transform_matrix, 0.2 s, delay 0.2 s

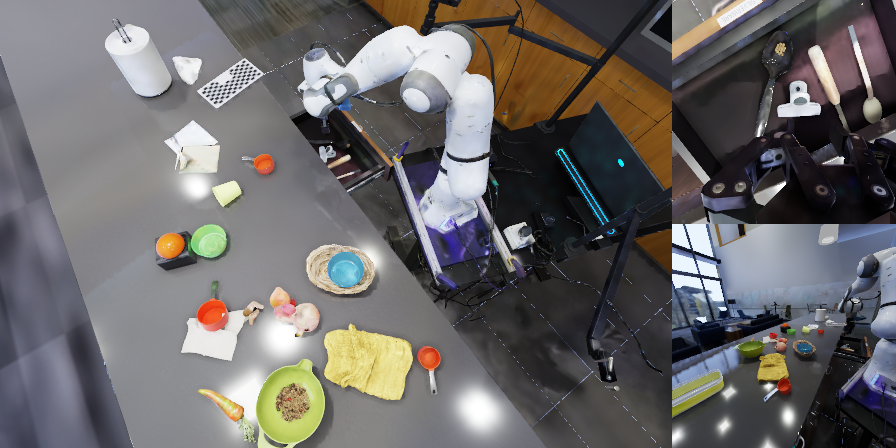R 332 -419 52, -9 2 -100, 19 98 0, 37. Camera 537 491 1119, -11 -42 -90, -97 26 0
matrix: -0.977 0.194 -0.088 0.332 0.193 0.981 0.019 -0.419 0.090 0.001 -0.996 0.052; gripper: 0.037

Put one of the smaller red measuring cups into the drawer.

matrix: -0.945 0.321 -0.064 0.393 0.321 0.947 0.022 -0.394 0.068 0.000 -0.998 0.124; gripper: 0.038
